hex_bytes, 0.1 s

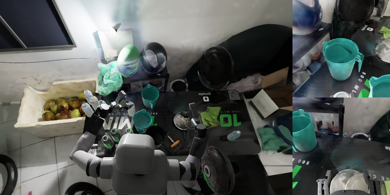R 318 1205 548, -17 58 79, 98 -1 22, 70. L -125 1226 623, 62 59 51, 64 -1 -77, 36. Camera 1448, 0 87 48, 100 0 0

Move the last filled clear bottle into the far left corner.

8008008008008008000008038017FD800800800FFF
